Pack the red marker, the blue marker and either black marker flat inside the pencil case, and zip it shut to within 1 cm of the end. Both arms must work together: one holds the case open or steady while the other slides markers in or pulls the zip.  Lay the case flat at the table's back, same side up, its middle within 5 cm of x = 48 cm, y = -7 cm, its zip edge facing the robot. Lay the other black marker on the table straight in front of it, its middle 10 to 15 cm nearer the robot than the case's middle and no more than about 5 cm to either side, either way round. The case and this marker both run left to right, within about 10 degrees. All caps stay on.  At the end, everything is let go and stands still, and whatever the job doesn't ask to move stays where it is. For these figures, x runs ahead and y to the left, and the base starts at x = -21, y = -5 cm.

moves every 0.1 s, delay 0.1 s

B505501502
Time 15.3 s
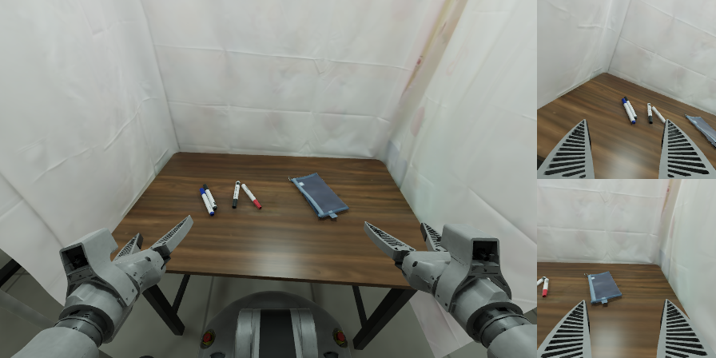C538 R576603336502535594600498498119e553561174 L443604337495537593593468518119e462562173 E500539

B510502501
B514504501
B518505501
B520505501
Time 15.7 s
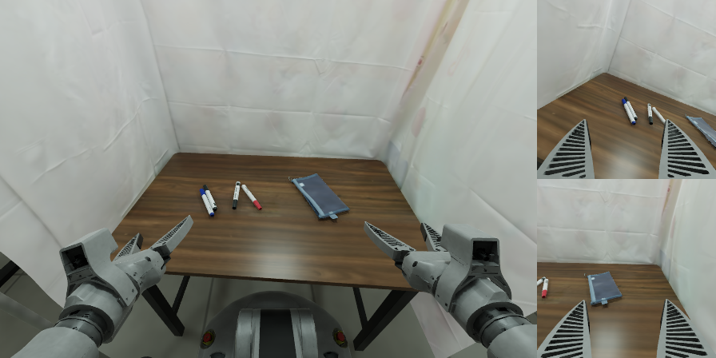C538 R575603337502535594600498498119e553561175 L442604337495537593593468518119e462562173 E500539

B520506501
B520506501
B520506502
B520506502
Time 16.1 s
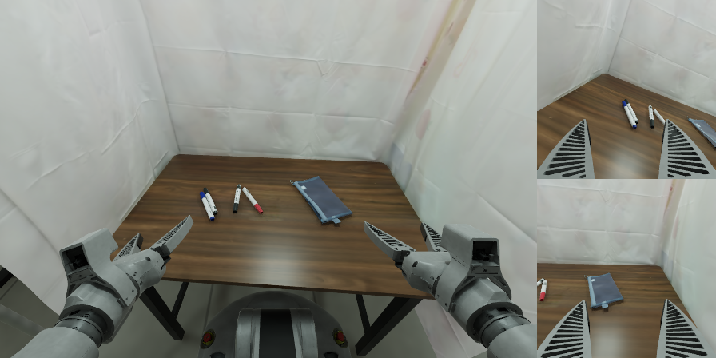C538 R574599335503535594600498497119e550557173 L441600336495537593593468517119e459558172 E500539

B521506501
B521506501
B521506501
B521506501
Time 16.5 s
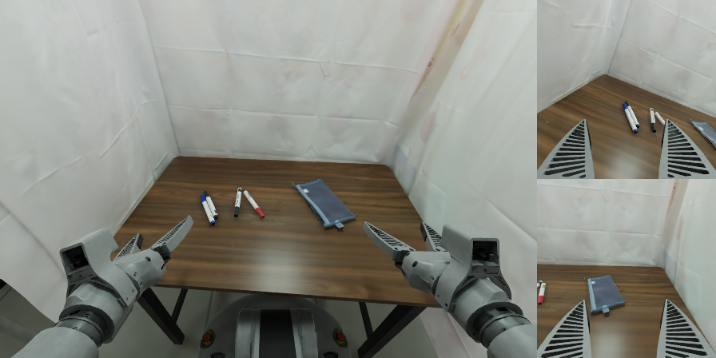C539 R574603332503535594600498498119e550561170 L441605333495537593593468518119e460563169 E500539

B520506501
B520506501
B520506501
B520506502
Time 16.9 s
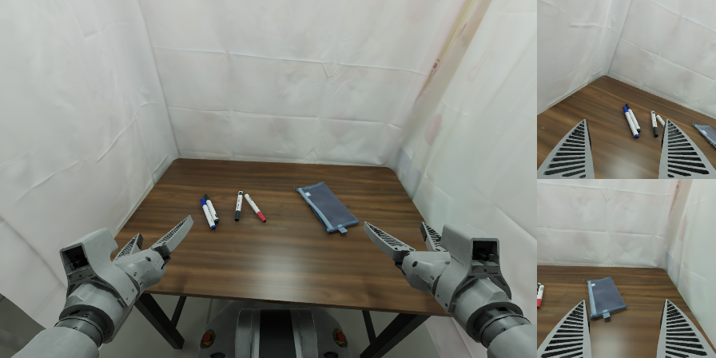C539 R573602334503535594600498498119e550560172 L440604335495537593593468518119e459562171 E500539

B520506502
B521506502
B521506501
B521506501
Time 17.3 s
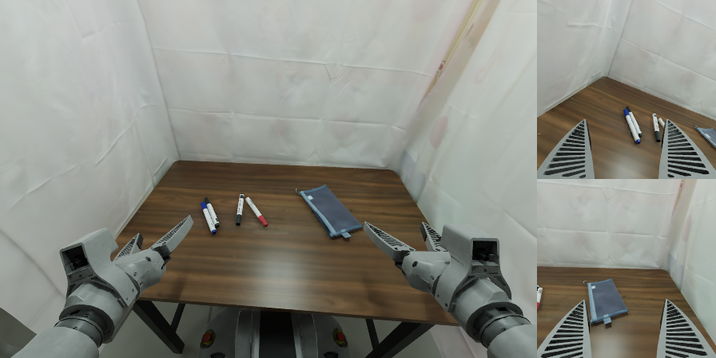C538 R576599334503535594600498497119e551557172 L443600336496537593593468517119e461558172 E500539

B521506501
B520506501
B515505501
B511503501
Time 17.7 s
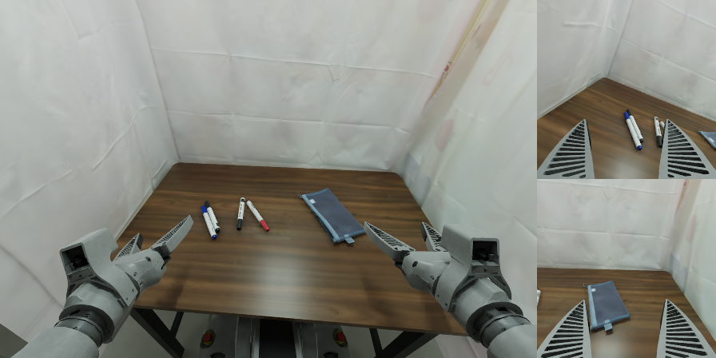C538 R572602333503535594600498498119e548560170 L439604334495537593593468517119e457562170 E500539

B506502501
hold
hold
hold
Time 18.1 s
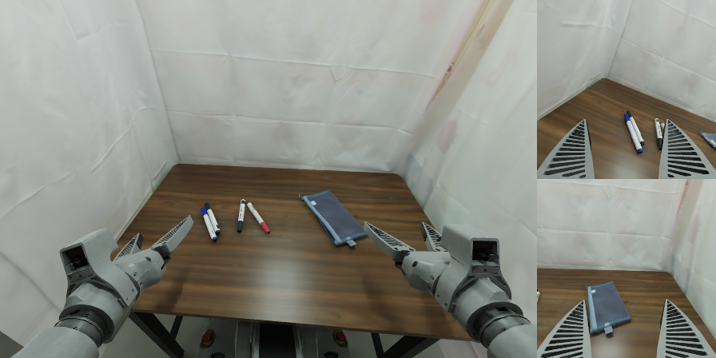C537 R575598335503535594600498497119e551556174 L442599337496537593593468517119e460557173 E500539

hold
R496514504499495500460
R492528508498491500460
R490535510498489500460
R493521508499493500466
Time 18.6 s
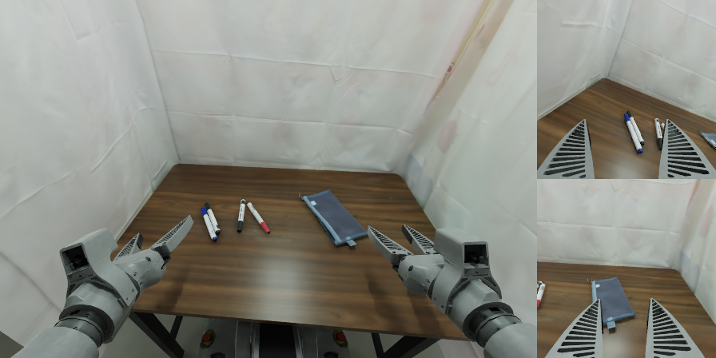C537 R573605337496537593600498505071e554561176 L442599337496537593593468517119e460557173 E500539

R493519509500493500475
R491527509499490501500
R491531510499489500500
R494519509500493500500
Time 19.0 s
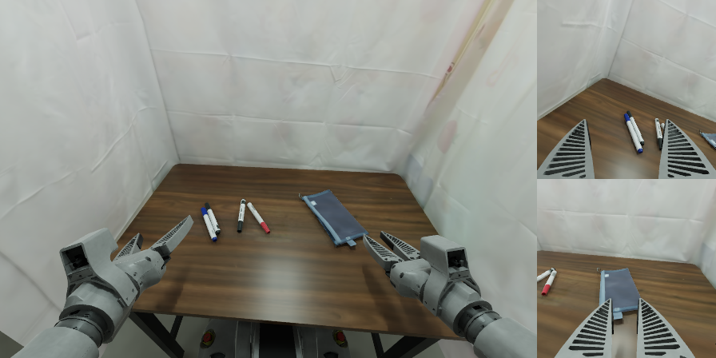C537 R570616340484539591598499518040e561569181 L442599337496537593593468517119e460557173 E500539

R495515507500494500500
R495515506499494500500
R496515506499495500500
R497512505500496500500
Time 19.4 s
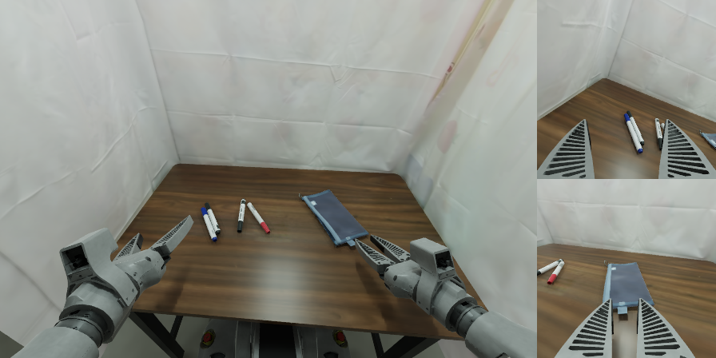C537 R567623342476540588596499526040e567574185 L442599337496537593593468517119e460557173 E500539

R498510504500497500500
R498507504500497500500
R498505503
R499504502500498500500
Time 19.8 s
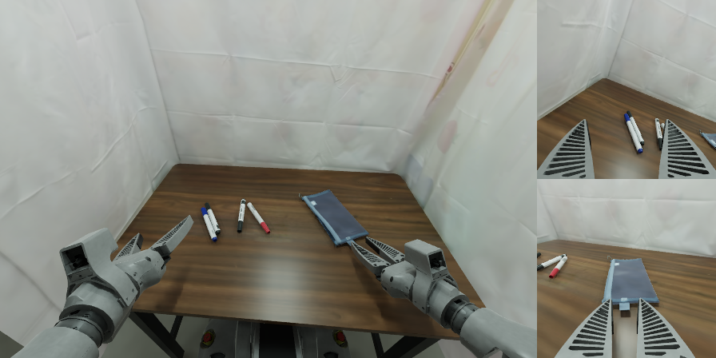C537 R566627344472541587595500530040e569577188 L442599337496537593593468517119e460557173 E500539

R499505502
R499505502500498500500
R498504502500497500500
R499502502
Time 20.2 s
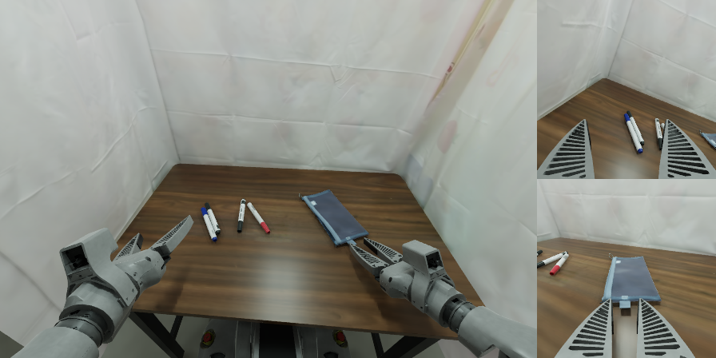C537 R566630344470541586594500533040e571578189 L442599337496537593593468517119e460557173 E500539

hold
hold
hold
hold
hold
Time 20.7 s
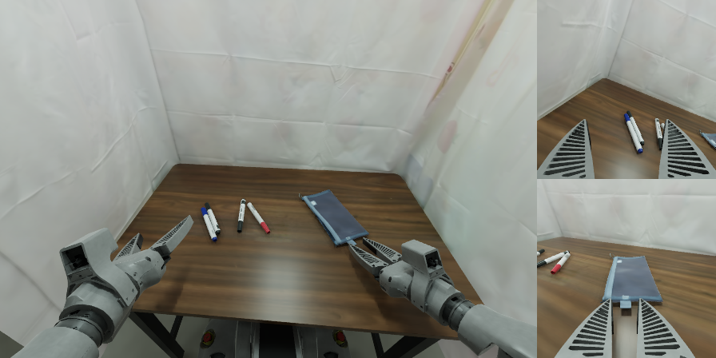C537 R565630345469541586594500534040e572579190 L442599337496537593593468517119e460558173 E500539

hold
R498505505 L508503512499504502460
R496511510 L515507525498508503460
R494513511 L517505531499509504460e459544529
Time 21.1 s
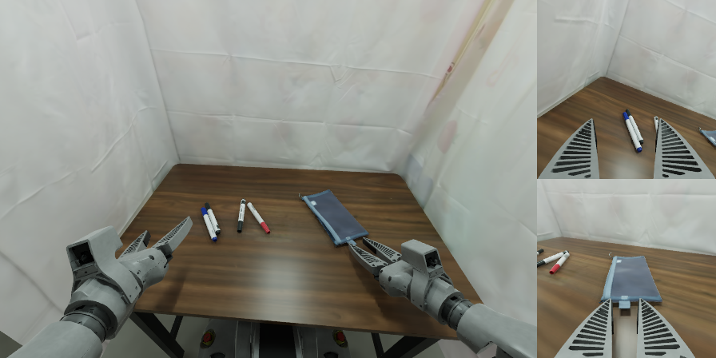C537 R565631346469541586594500534040e572579191 L444601340499538592594469514087e457562176 E500539

R497510509 L518504532499510504460e456541534
R497508507 L521506532499511505460
R497507506 L519505532499510504460
R497504504500500500468 L518505532499510504473
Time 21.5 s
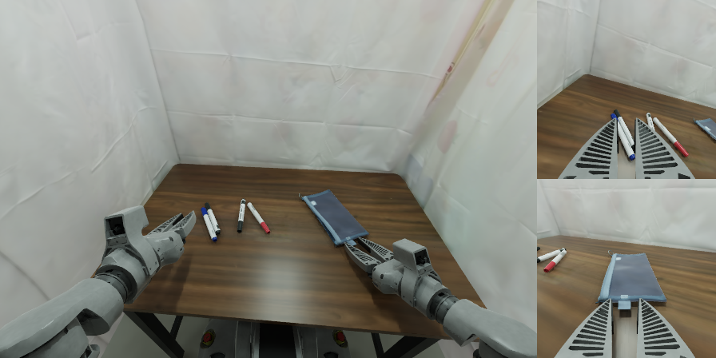C537 R564635349469541586594500534040e572582194 L452604351509541591597475502016e443578190 E500539

R498501502500500500468 L519505533499510504494
R498501500500500500486 L520504532499510504500
R498502499500500500490 L521504531499510504500
R499502499500500499490 L521505532498511504500
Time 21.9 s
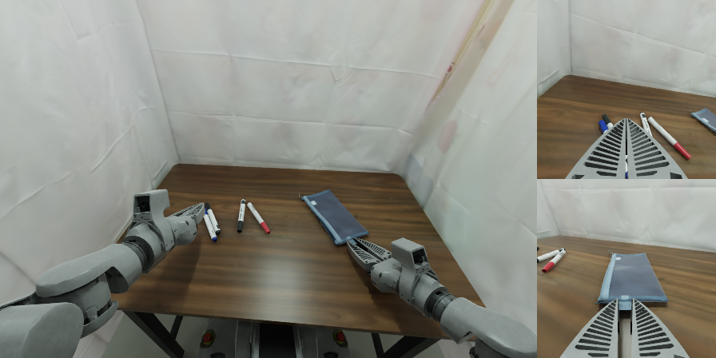C537 R564635350469541586594500534019e572583195 L458608363517544588598481490000e434589208 E500539

R498501499500500499490 L520505531498510503500
R493498505500498500490 L520504532499510504500
R488495510500495500490 L521505532499510504500e472500550
R486493513500494500490 L518505531498510504500e473496548
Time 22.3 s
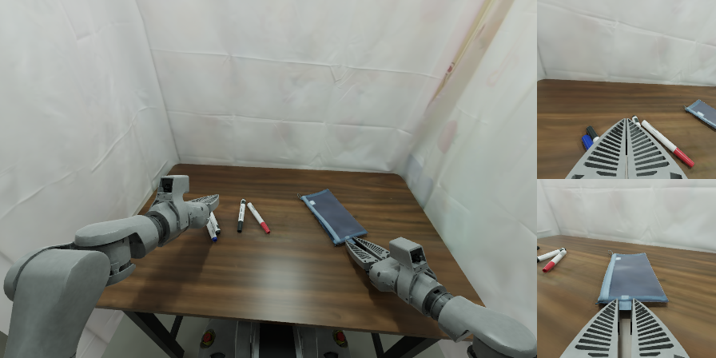C537 R563635351468541585593499536019e573584196 L467611375527548583596485477000e425593228 E500539

R482493517500492500490 L514506531498509505500
R478495520500491500490 L518506532499510504500
R479496521500491500490 L517505530499510504500
R479497522500491500490 L516504531499510504500
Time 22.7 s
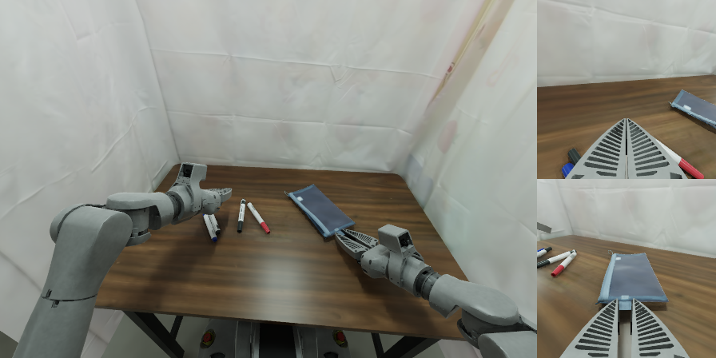C537 R555634357459541581589500546019e578588205 L474615386535553577593490465000e417591247 E500539

R478498524500491500490 L517504533498510504500
R479498523501491500490 L515503533499509504500
R480497524501491500490 L514501533499509504500e486476546
R479497525501491500490 L515503534499509504500e488472547
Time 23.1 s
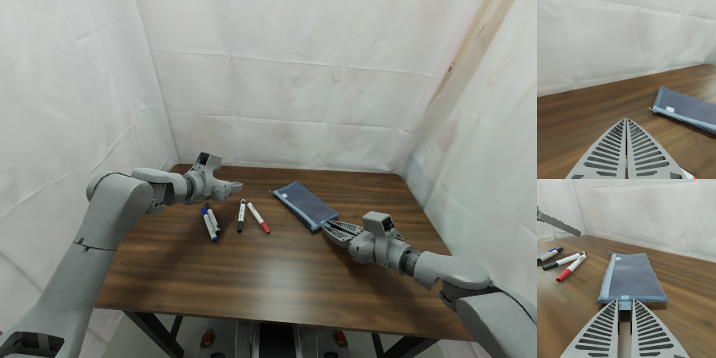C537 R546634365448541575582500557019e583592217 L482619397543558570588493452000e412585266 E500539

R480497524500491500490 L512501534499508504500
R480497524500491500490 L513501534499509504500
R480497525501491500490 L514501534500509504500
R482497524501492500490 L511499533500508503500
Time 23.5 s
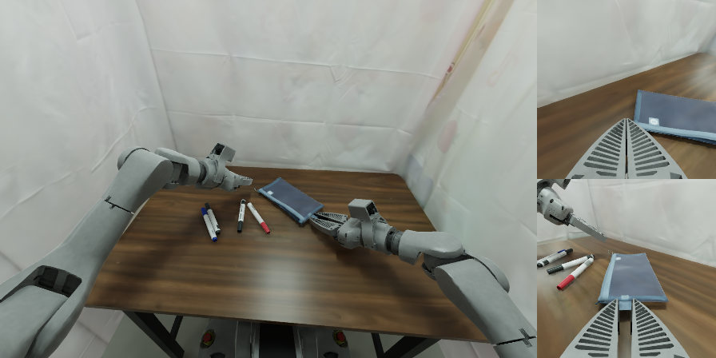C537 R537634374439542567574500567019e586595231 L489623408548562562581496441000e409574283 E500539

R489496518501495500490 L507496522500505502500
R493497513501497500490 L505496519500504502500
R493500509501497500490 L509501516500505502500
R493501508 L508499516500504501500
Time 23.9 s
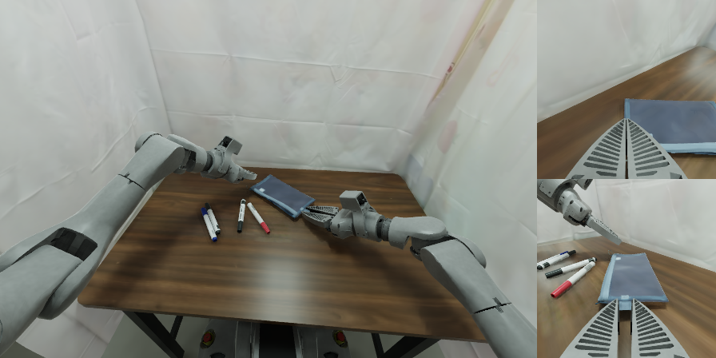C537 R533634380434541563569500572019e587596241 L492624416550565557576498435000e411567294 E500539

R495501507500498500490 L507498514500503501500
R496500506 L507499511500503501500
R496499505501498500490 L507498508500503500500
R496500503 L505498507
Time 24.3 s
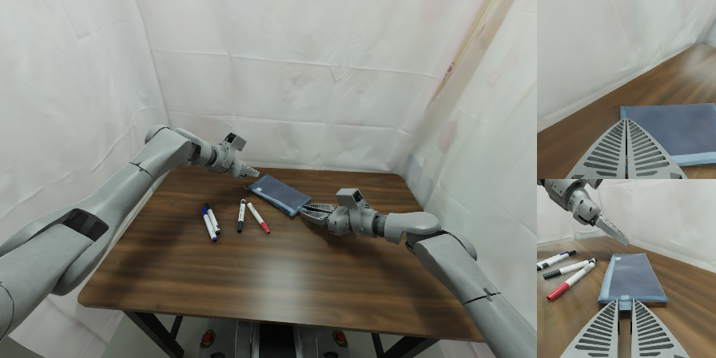C537 R531634382433541562568500574019e587596245 L495625421552566554573499432000e414562300 E500539

R497501503 L504500506500502500500
R497501503500499499490 L505501504500503501500
R497500503 L505500505
R498501503500498500490 L505499505
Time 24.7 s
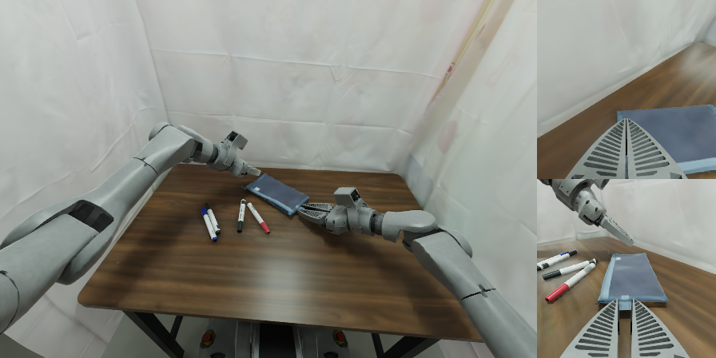C537 R529634383432541561567500575019e586596247 L496625423552567553571499430000e416560303 E500539

R499502501 L504500502
L503500500
L502500499
L502500499
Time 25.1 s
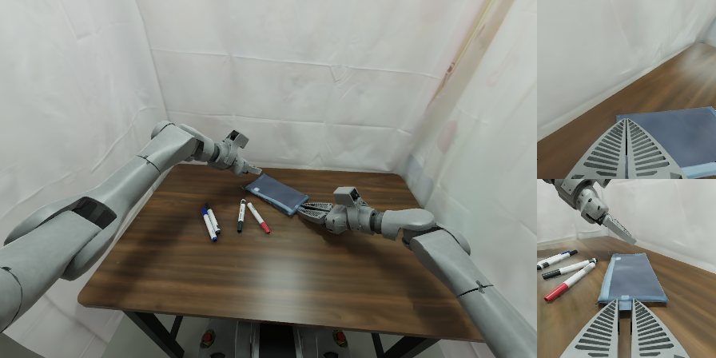C537 R529635384431541560566500575019e587596248 L496625424553567553571500430000e416559304 E500539

hold
hold
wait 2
R501498499500500500517 L499510500
R502497499500500500517 L499520501
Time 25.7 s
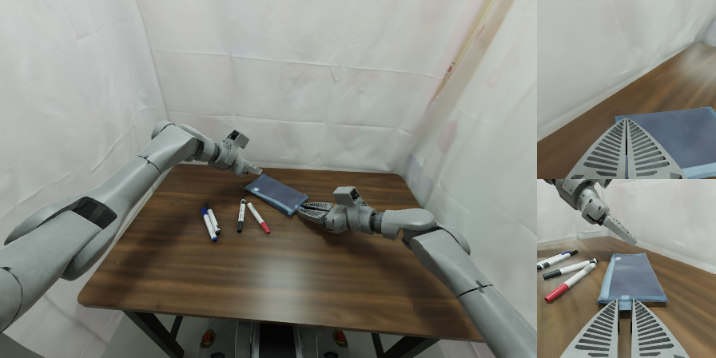C537 R529635384431541560565500576021e586596247 L497625424553567553571500429000e417560304 E500539

R495489489500506500513 L499522498
R489483479500512500500 L500517496
R489489479499509500500 L499511497
R484498482499510500465 L499506499
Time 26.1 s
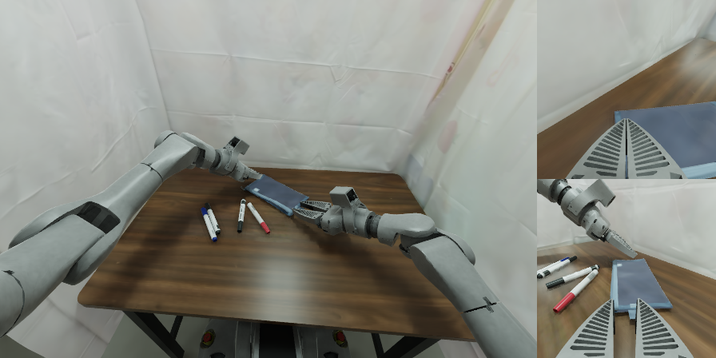C537 R526630379436540566571499570035e583597239 L497631424553566553570500429000e418561304 E500539

R477501485499514500465 L498505499
R478501486499509501484 L498505498
R480505493499508501500 L498505498
R475510497499510500500 L498505498
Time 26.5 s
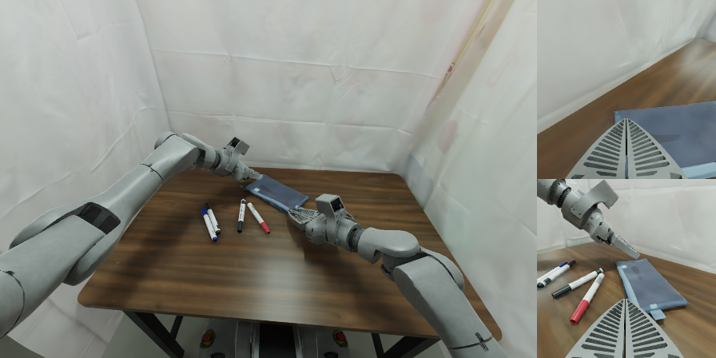C537 R518630375446541574581499559000e574598229 L497631424553566553570500429000e418561304 E500539

R475511503499509501500 L498505498
R483512511500508501500 L498505498
R499508517500504500500 L498504498
R511501520 L498504498
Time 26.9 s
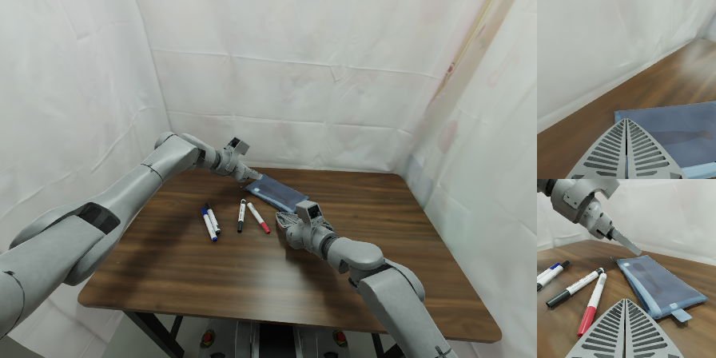C537 R509634377454541579586500550000e565598227 L497631424553566553570500429000e418561304 E500539

R525498524 L498505498
R530500523500499499500 L498505498
R525500517 L498505498
R525500520502499497500 L498505498
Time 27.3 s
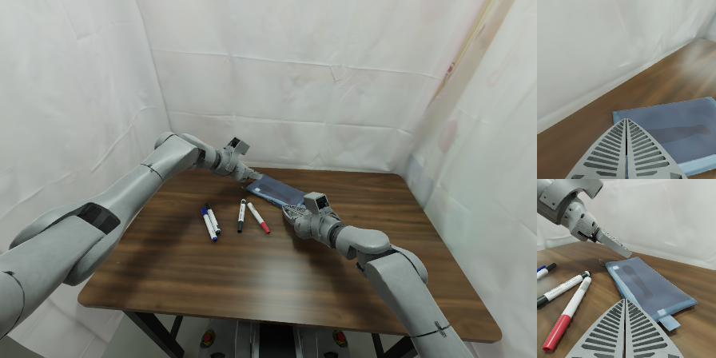C537 R516634385453541578586500551000e567599234 L497631424553566553570500429000e418561304 E500539

R527499525502498496500 L498504498
R522498519501499497500 L499504498
R519497519502499497500 L499504498
R521499522503497496500 L499504498
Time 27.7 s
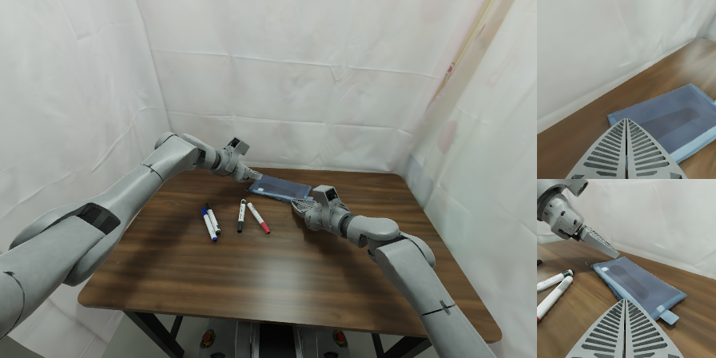C537 R524634392453541578584495554000e572599242 L497631424553566553571500429000e418561304 E500539

R525499528504497494500 L499504498
R524499530505496492500 L499504498
R519500527505497493500 L499504498
R513501521504497494500 L499504498
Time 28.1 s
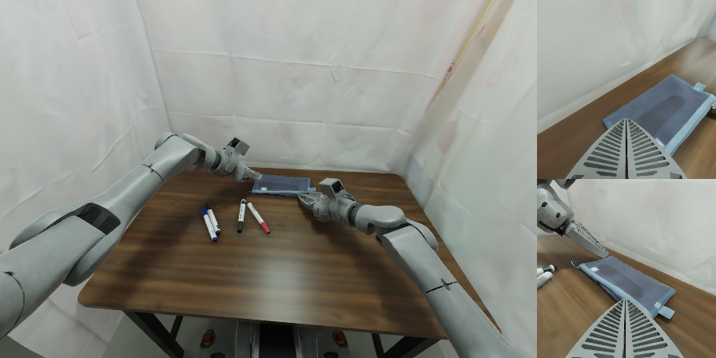C537 R531634402451541577580486558000e577598250 L497631424553566553571500429000e418561304 E500539

R507501512502498497500 L499504498
R504501507 L499504498
R502499498504497494500 L499504498
R502496491508494489500 L499504498
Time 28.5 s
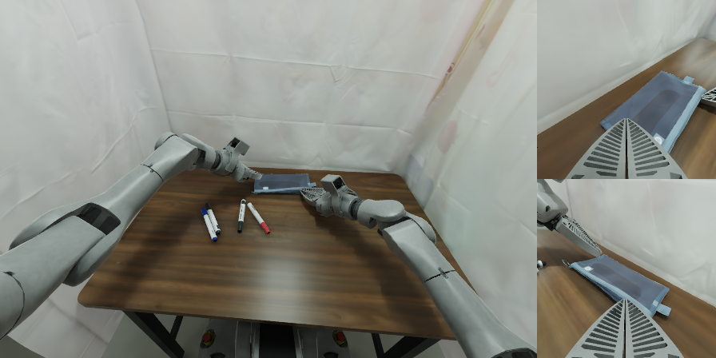C537 R533634406451540577577479560000e580597254 L497631424553566553571500429000e418561304 E500539

R501494488510492487500 L499504498
R501495487510492487500 L499504498
R499496489510492488530 L499504498
R497496490509491488530 L499504498
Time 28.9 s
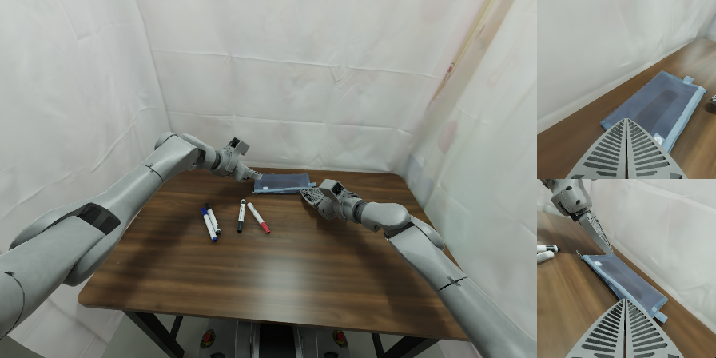C537 R533632402449538577565459564005e586596251 L497631424553566553571500429000e418561304 E500539

R496496493509491487520 L499504498
R495496495510492487500 L499504498
R493495496511492488500 L499504498
R493495496511492488500 L499504498
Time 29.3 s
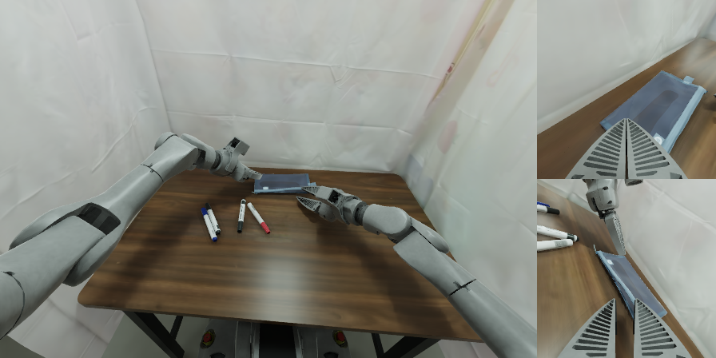C537 R531630399446537576548440564028e592594250 L497631424553566553571500429000e418561304 E500539

R493497498510492487500 L499504498
R492498500510492487500 L499504498
R492498503510492488500 L499504498
R491499504510492488500 L499504498
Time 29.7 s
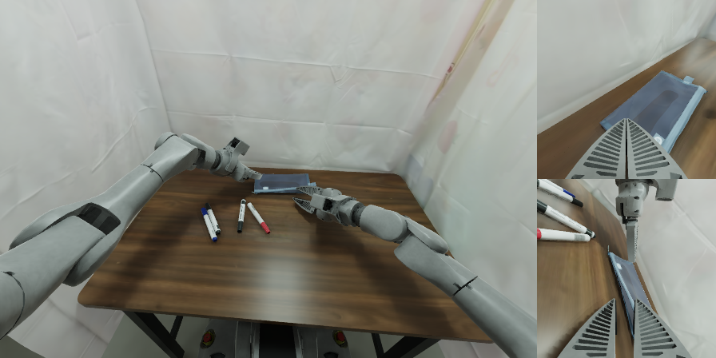C537 R527630398444536574528424558028e595592251 L497631424553566553571500429000e418561304 E500539

R491498505510492489500 L499504498
R492498506508493491500 L499504498
R494499506507495492500 L499504498
R497498504504498496500 L499504498
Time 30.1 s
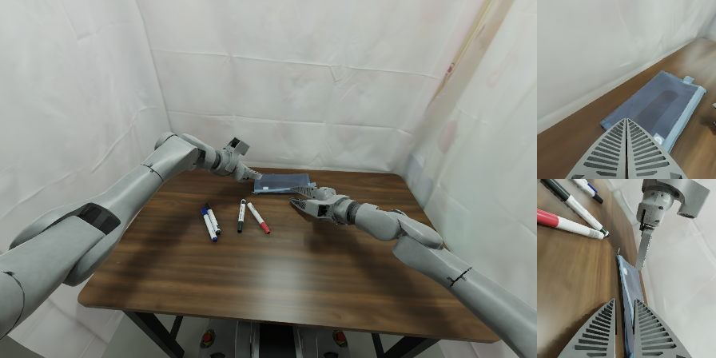C537 R523631399441536572510415551028e597591255 L497631424553566553571500429000e418561304 E500539

R497498503503498497500 L499504498
R496499503504497496500 L499504498
R495499503505497495500 L499504498
R496500503505497495500 L499504498
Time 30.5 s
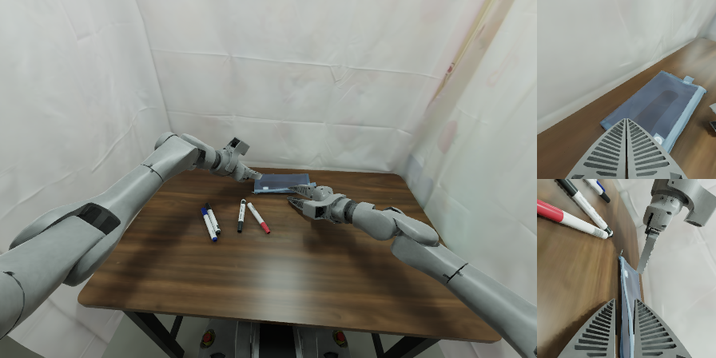C537 R521631400441536572503412547028e598591257 L497631424553566553571500429000e418561304 E500539

R496500503504497495500 L499504498
R498499503502498497500 L499504498
R500498502 L499504498
L499504498
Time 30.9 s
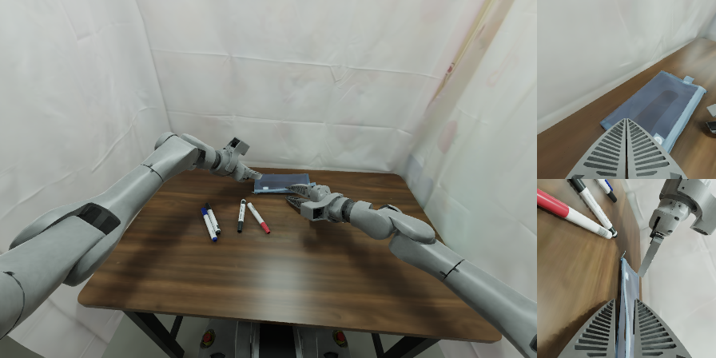C537 R520630400440536571497410543028e598590258 L497631424553566553571500429000e418561304 E500539

L499504498
L499504498
L499504498
L499504498
L499504498
L499504498
L499504498
L499504498
L499504498
L499504498
R497503506 L499504498
R493505512 L499504498
R489502515 L499504498
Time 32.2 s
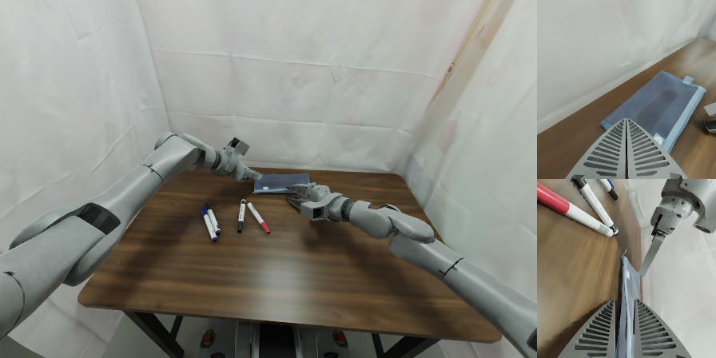C537 R520632402440537571496410543028e597590260 L497631424553566553571500429000e418561304 E500539

R489499516 L499504498
R491498514 L499504498
R494498513 L499504498
R495496512 L499504498
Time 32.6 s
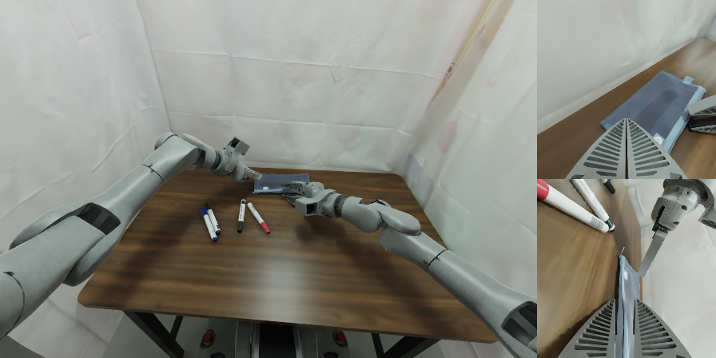C537 R517633407440536571497410543028e593591265 L497631424553566553571500429000e418561304 E500539

R494495511 L499504498
R495490508 L499504498
R496486505 L499504498
R497486506506497503500 L499504498
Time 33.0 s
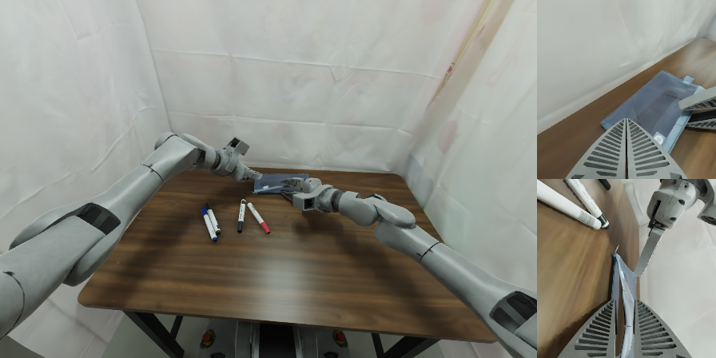C537 R515631410440537571496410543028e591591268 L497631424553566553571500429000e418561304 E500539

R500487508511495505500 L499504498
R501494506512493505500 L499504498
R499494505512492505500 L499504498
R500496504507495503478 L499504498
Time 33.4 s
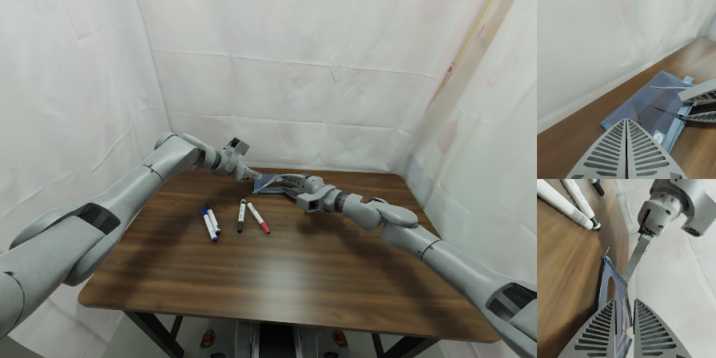C537 R515627413433522570499404529028e591589272 L497631424553566553571500429000e418561304 E500539

R499497503502498501478 L499504498
R498497501501500501492 L499504498
R498501499 L499503498
R498503498 L499503498
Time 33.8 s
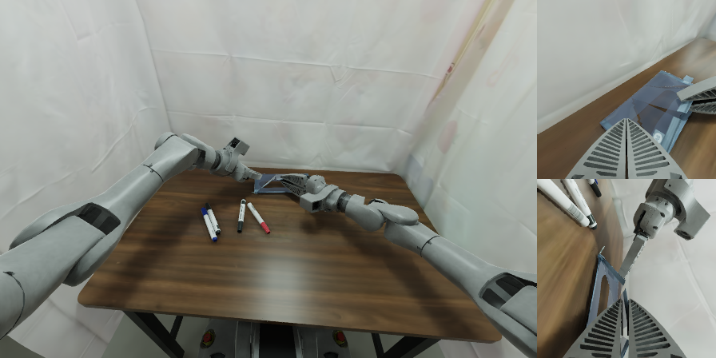C537 R515625414430517570501403525008e590588275 L497631424553566553571500429000e418561304 E500539

R498504498 L499504498
R498503498 L499490495
R498503498 L498477493499499500500
R499503498 L496477482502493499526
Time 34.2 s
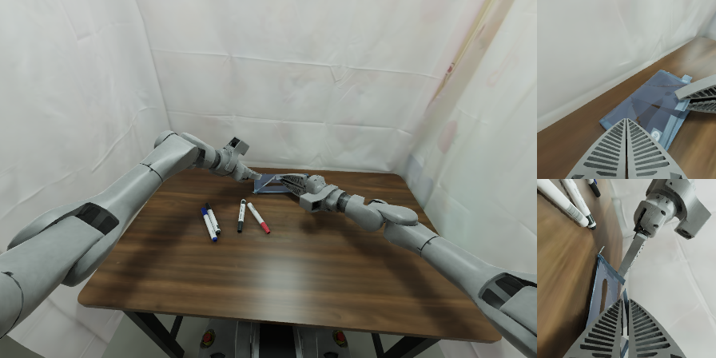C537 R515625414430517570501403524008e590588275 L496629423552567553571500429000e417562302 E500539

R499504499 L493486472504489498526
R499503499 L496501465502491498519
R500503499 L496504464502490498500
R500503499 L496501463504489498500
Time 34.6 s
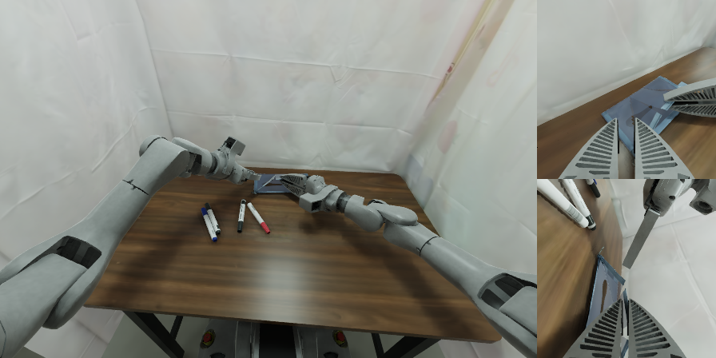C537 R515625414430517570501403525008e590589275 L492623415545563563580502440025e413572289 E500539

R500503499 L499503460503489497500
R500503499 L498503460503489497500
R500503499 L498501460503488497500
R500503499 L496501462503488497500
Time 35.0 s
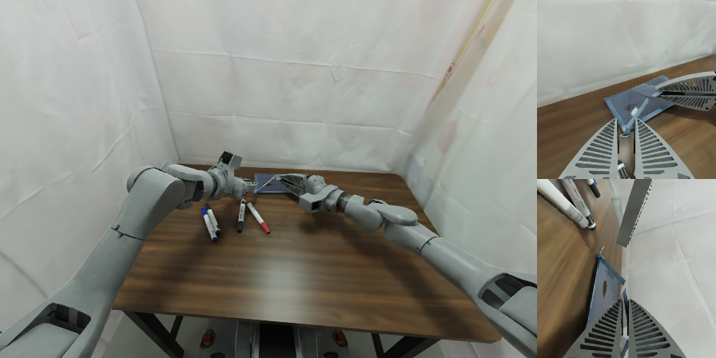C537 R515625414430517570501403525008e590589275 L490622401535558574589504455025e416586270 E500539

R500503499 L496502463504488497500
R500503499 L493503463504488497500
R500502499 L494503464504488497500
R500502499 L494507465504488497500
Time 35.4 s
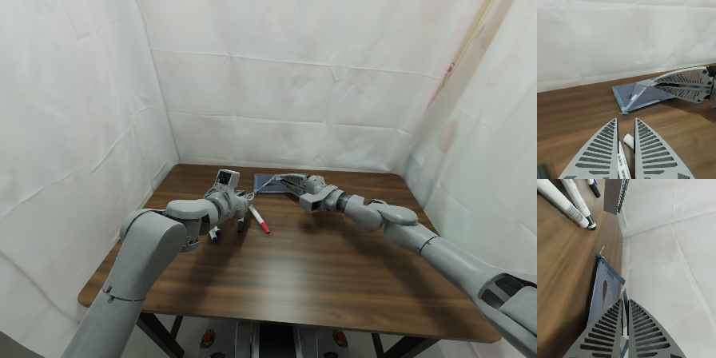C537 R515625414430517570501403525008e590589275 L486622388523552582596503471025e424594249 E500539

R500503499 L494510464504488497500
R500503500 L494511466504488497500
R500502500 L496507478502492497500
R500502500 L496506482502494498500e502496477
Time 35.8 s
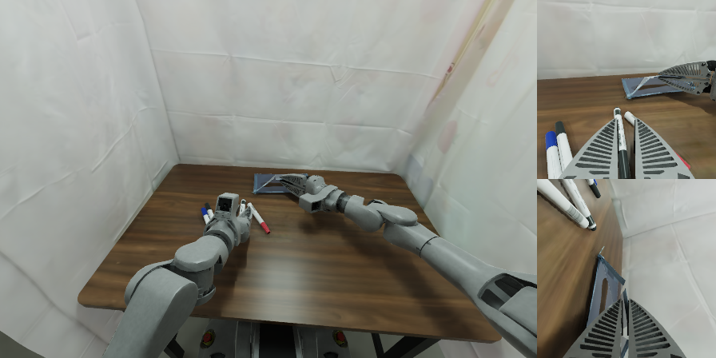C537 R514625414430517570501403525008e590589275 L484626375511547588599501487025e429595229 E500539

R501502500 L494504485503494499500e501495478
R501502500 L495507484502494499500
R500502500 L496506487501495499500
R500502500 L497504490501496499500
